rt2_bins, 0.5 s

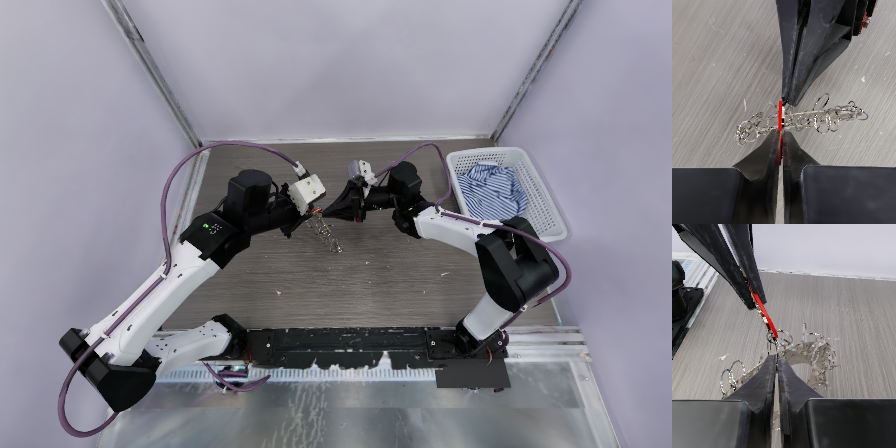R 280 51 229, -12 99 1, 99 12 -1, 3. L 257 91 265, 54 -68 -50, -84 -51 -22, 3. Camera -112 15 856, 49 2 -87, 0 -100 -3

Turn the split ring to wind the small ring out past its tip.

0 128 130 132 62 119 129 255 128 128 128 127 128 129 255
